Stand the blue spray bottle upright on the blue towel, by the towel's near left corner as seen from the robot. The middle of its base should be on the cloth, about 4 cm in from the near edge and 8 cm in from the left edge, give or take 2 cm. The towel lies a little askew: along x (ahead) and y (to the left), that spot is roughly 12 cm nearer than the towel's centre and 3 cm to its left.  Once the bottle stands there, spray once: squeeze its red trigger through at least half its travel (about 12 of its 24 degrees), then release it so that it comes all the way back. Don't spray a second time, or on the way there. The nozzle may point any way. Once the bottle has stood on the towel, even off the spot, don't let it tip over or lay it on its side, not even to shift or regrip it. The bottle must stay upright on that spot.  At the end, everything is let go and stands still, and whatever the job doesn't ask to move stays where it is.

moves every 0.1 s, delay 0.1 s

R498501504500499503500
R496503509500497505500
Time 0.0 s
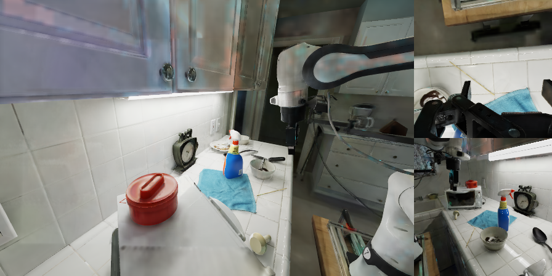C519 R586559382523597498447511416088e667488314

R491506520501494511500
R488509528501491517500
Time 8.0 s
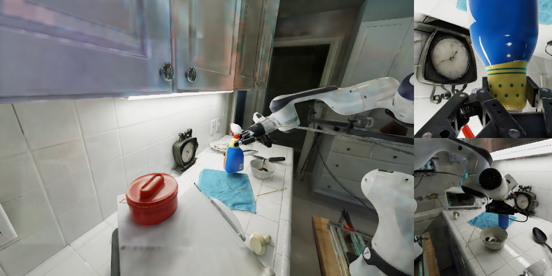C519 R539577443413546481521499402047e674507375

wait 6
R500501493
R501500486
R503499471
R506498458
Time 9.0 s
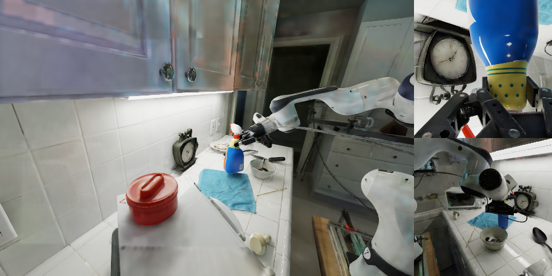C519 R539576441413546480522499402047e675506374

R507499458
R508501455
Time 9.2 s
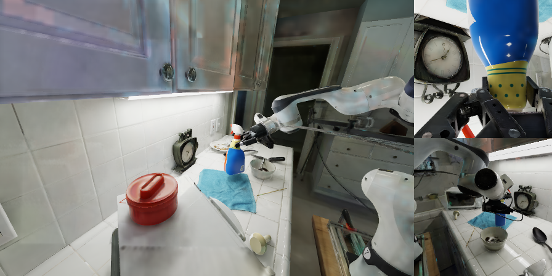C519 R540575433413545479523498403047e678505371

R509503453
R510503451
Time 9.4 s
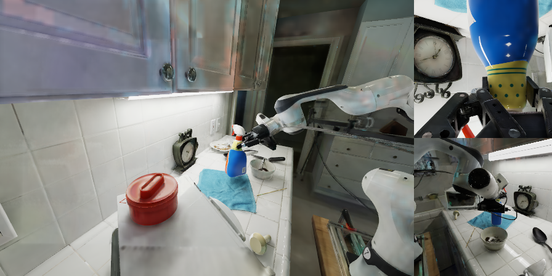C519 R541575427413545479522498403047e680504367

R510504448
R510504448
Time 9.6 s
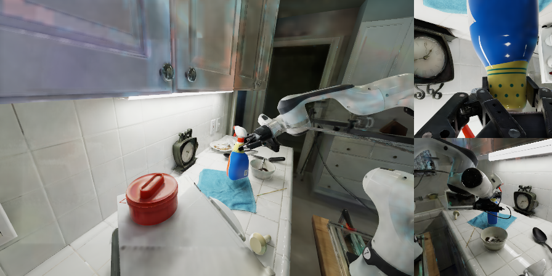C519 R542575419414546479523498403047e683503363

R510503448
R511503448502502502490
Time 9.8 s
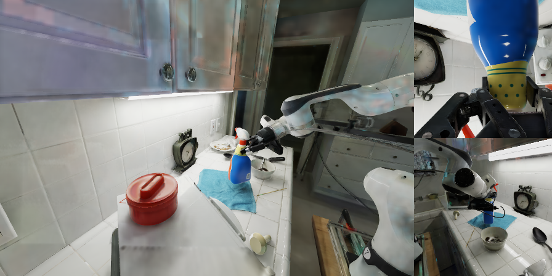C519 R542576414414547479523498403047e685503361

R511504449501502502490
R511504453501502502490
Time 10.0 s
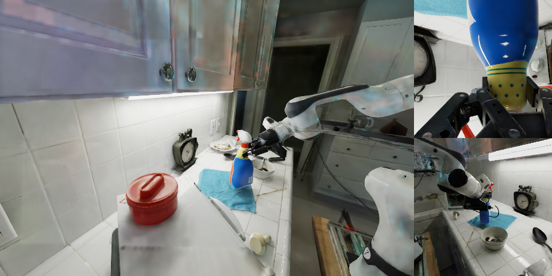C519 R544576405414547480523499403047e689503357

R510507459500502502490
R508508466500503502490
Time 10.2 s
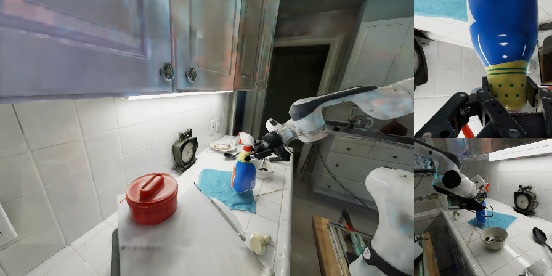C519 R544577401414547480523499403047e691504356

R507509472500503502490
R506507479
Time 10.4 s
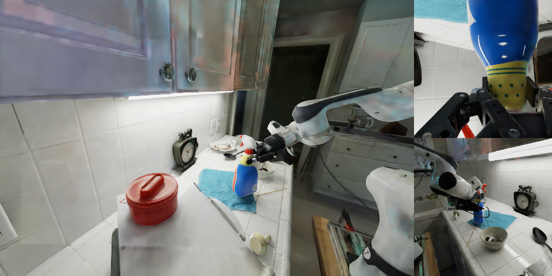C519 R545579396414546480522499402047e693505355

R505508485
R505509489
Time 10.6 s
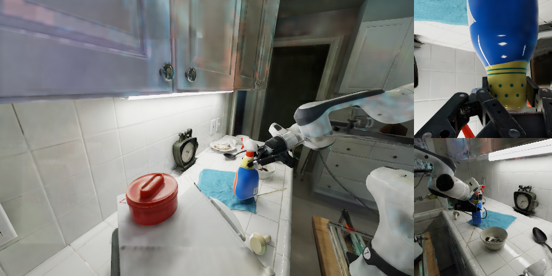C519 R545580394414546480521498402047e694506355

R504510492
R503511493
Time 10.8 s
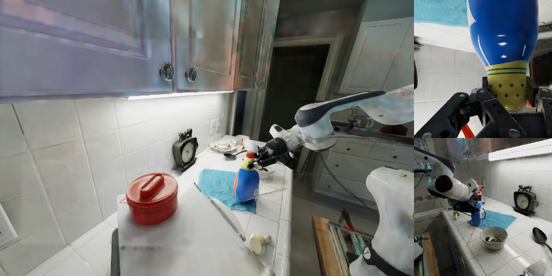C519 R546581394414547481521498402047e695506355

R503511493e505506505
R502510494502500502490e504506506
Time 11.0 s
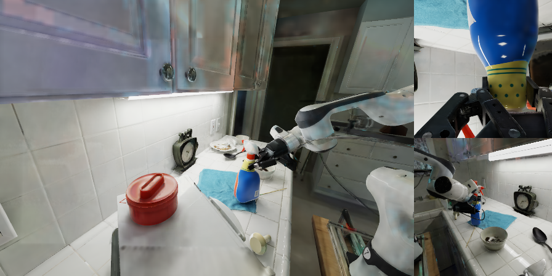C519 R546582394413546481520497402047e695507355

R501511495502500502490
R501510496503500501490
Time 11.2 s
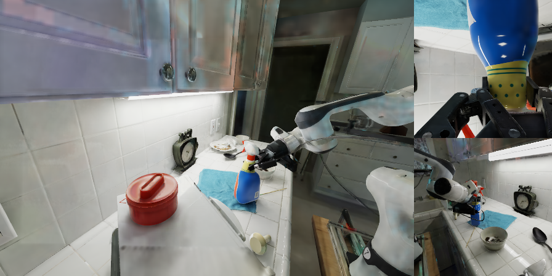C519 R546583393413546481520497402047e695507356

R500508496503500501490
R500506496
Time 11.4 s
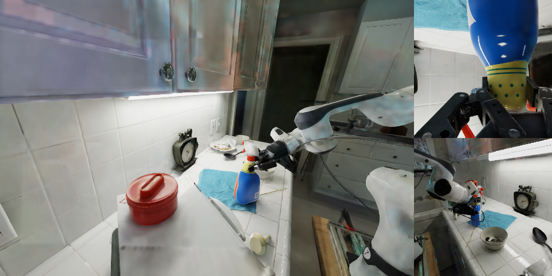C519 R546584393413546481520498402047e695507356

R501505496
R501505496
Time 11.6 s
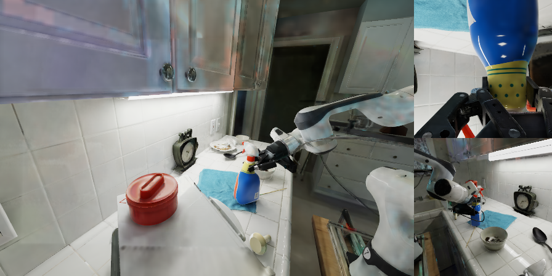C519 R546584393413546481520498402047e694507356

R501505496
R501503496
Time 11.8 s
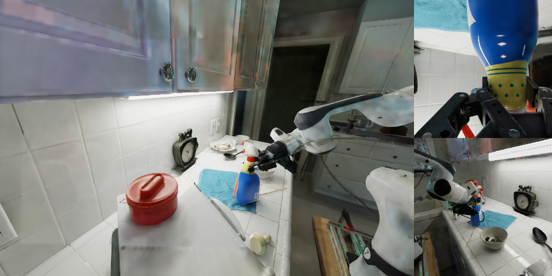C519 R546584393413547482520499402047e695507356

R500502497
R500501497
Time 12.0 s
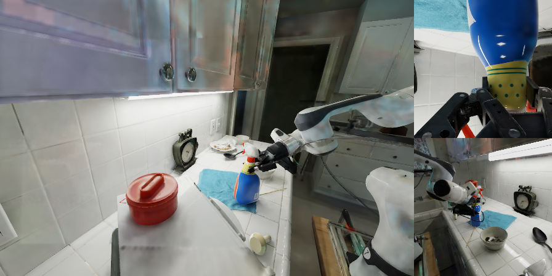C519 R546585393413546482520500402047e695508357

hold
hold
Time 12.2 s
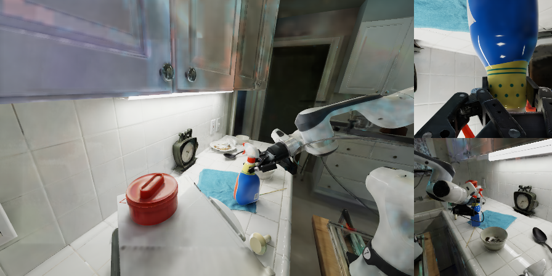C519 R546585392413545482520500402047e696508357

hold
hold
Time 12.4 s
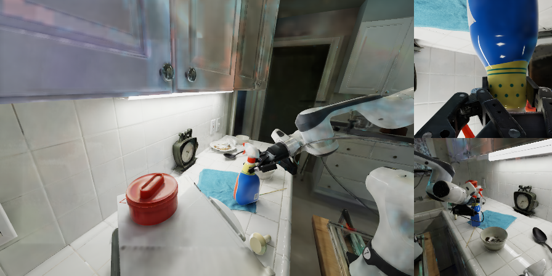C519 R546585392413545482520501402047e696508357

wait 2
R500501500499500500540
R500501500499500500540
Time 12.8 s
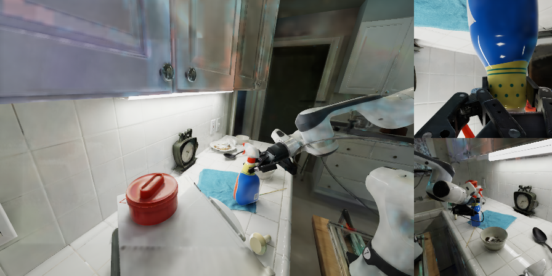C519 R546584392413545482520500402051e696509358

R500501500499499500540
R502502501500500499532
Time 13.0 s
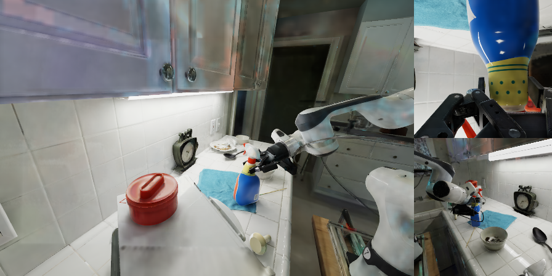C519 R546584392412544482520500402065e696509358

R503505503500500499523
R503505503500500498514
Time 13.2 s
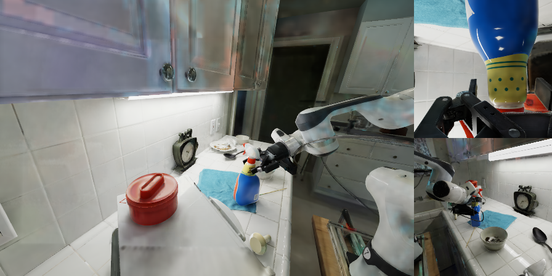C519 R546584392412544482520500402084e696509358

R503505503
R502504502
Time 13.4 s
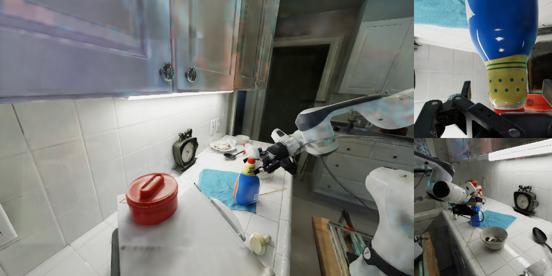C519 R546584392412544482520500402088e696509358

R502504502
R502504502
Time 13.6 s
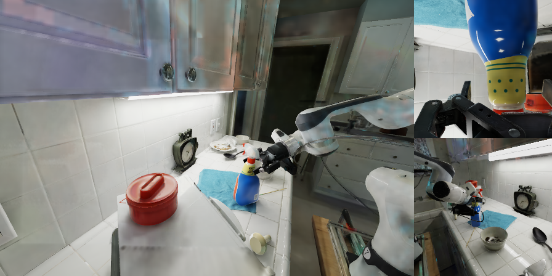C519 R546584392412544482520500402088e696509358

R502503501
R501502501
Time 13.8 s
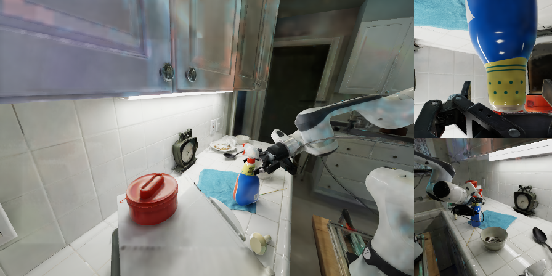C519 R546585392413545482520500402088e696508358

hold
hold
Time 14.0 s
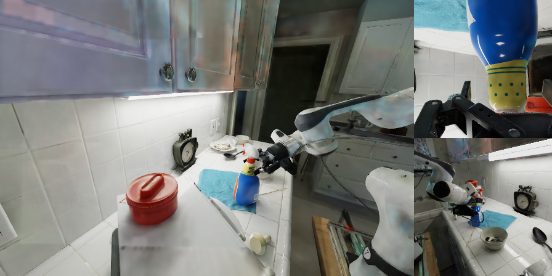C519 R546585392413546482520499402088e695508357

R500499499501492501500
R501500499502485501500
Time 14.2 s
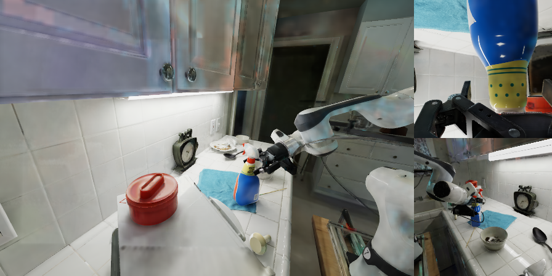C519 R546585392413545480522499402088e695508357

R499501510502480501500
R497502521503478501500
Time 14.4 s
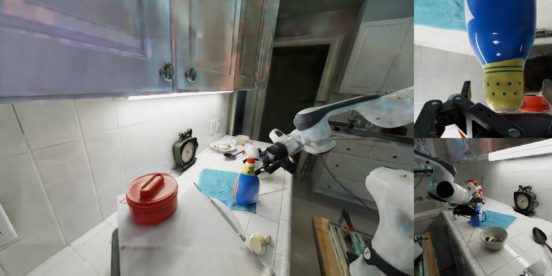C519 R547585392416544469534500406088e693507358

R494496521503484500500
R491489516503491500500
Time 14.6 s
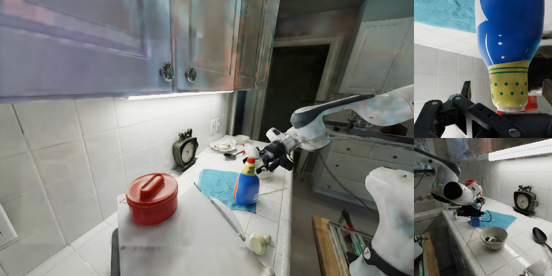C519 R547584395418544464541500409088e691506360

R490483508503495499500
R492481502502497499500
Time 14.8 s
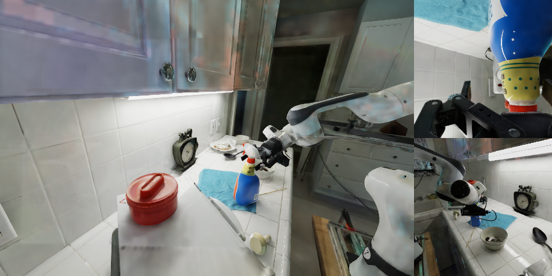C519 R546582398419544462543502410088e689505361

R494482499
R496483498
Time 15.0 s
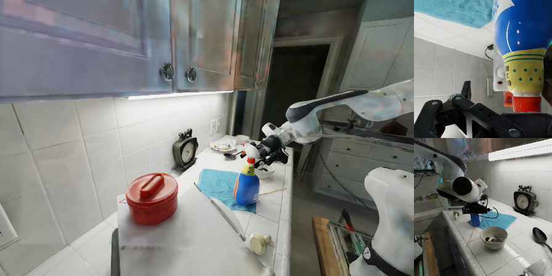C519 R546580398419544461544503410088e688505361

R498488498
R499492498
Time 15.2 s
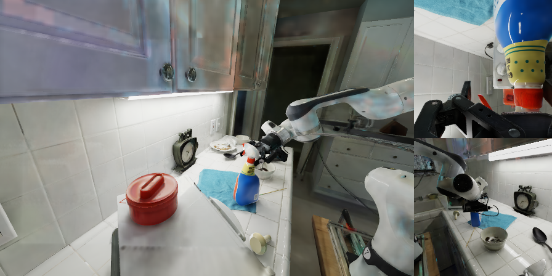C519 R545578398419545461545503411088e688504360

R499495498
R498496498
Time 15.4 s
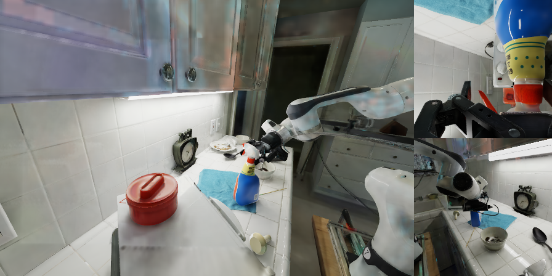C519 R546577398419545461545503411088e688504359

R498497498
R498498498
